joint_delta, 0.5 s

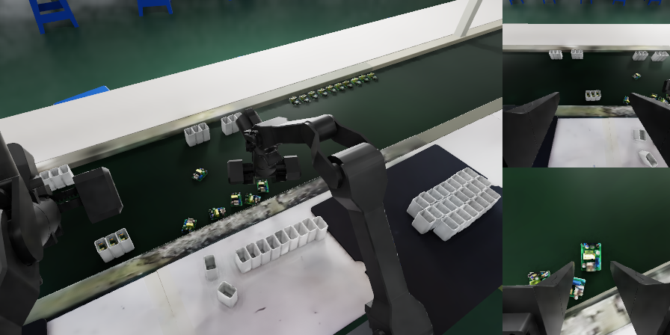R joints -1 133 94 -35 8 22, 494 -233 20, 28 -15 -95, -41 -91 3, 45. L joints 0 70 74 -44 0 0, 356 199 332, 77 0 -64, 0 -100 -1, 86. Camera -14 82 689, 61 -33 -72, -48 -88 0

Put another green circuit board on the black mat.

R497530510521499500499
